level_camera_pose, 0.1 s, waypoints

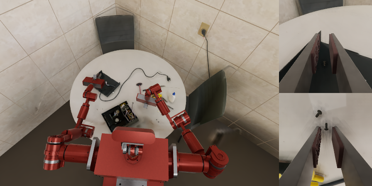R 88 1210 603, 2 98 19, -96 -3 29, 15. L -333 1157 875, 17 37 91, 98 0 -18, 12. Camera 1225, 2 86 51, 100 -3 0
R522802401502598519404497529015 L417789469517537591598500482012

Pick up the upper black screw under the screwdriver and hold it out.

R522803401502598518405497530014 L417791468517538591598499482011
